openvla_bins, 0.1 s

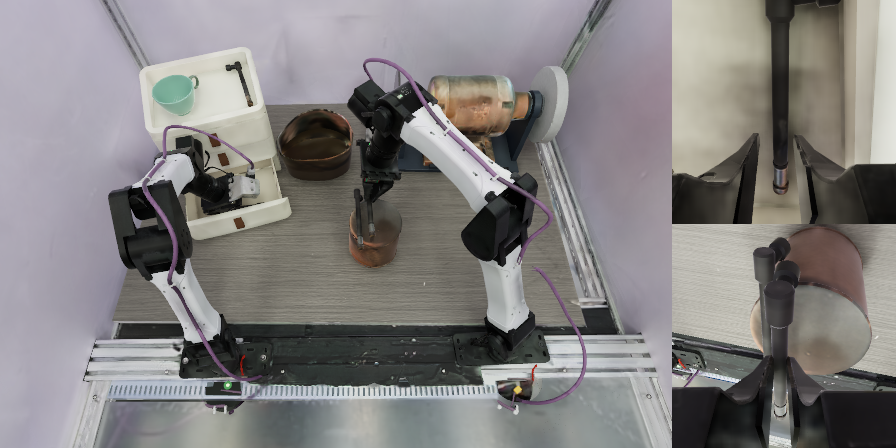R 73 -65 851, -17 42 89, 99 4 16, 11. L -290 -45 1046, 39 27 88, 13 93 -34, 24. Camera 909, -4 -49 -87

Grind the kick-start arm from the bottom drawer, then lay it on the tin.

128 128 128 128 128 128 0 128 128 128 128 128 128 68
